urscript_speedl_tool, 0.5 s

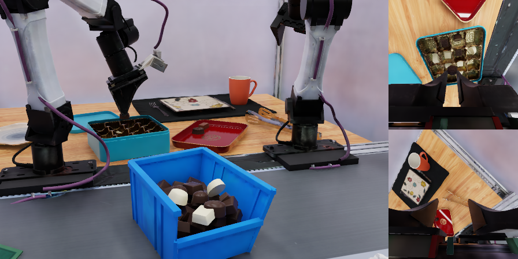R 303 96 1242, 21 74 64, 83 21 -52, 84. L -182 250 1029, 36 93 8, 28 -3 -96, 25. Camera 354, 0 29 96, 100 0 0

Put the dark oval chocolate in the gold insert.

speedl(in_tool([0.000, 0.000, 0.000, 0.00, 0.00, 0.00]), a=5) # right
rq_move(0) # right
speedl(in_tool([-0.062, -0.003, -0.015, 0.07, 0.01, -0.17]), a=5) # left
rq_move(211) # left
